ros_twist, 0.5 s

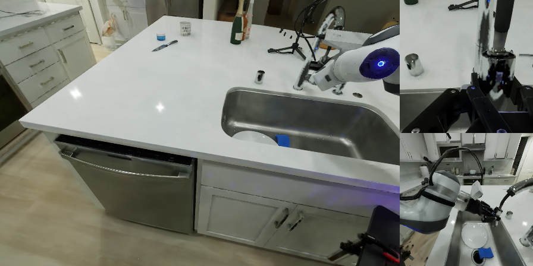R 603 -435 203, 46 -77 -43, -86 -51 -2, 38. Camera 452 431 525, 48 -54 -69, -72 -69 4

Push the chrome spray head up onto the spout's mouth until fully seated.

twist: {linear: {x: -0.002, y: -0.007, z: 0.083}, angular: {x: 0.28, y: 0.21, z: -0.11}}
gripper: {position: 0.000}
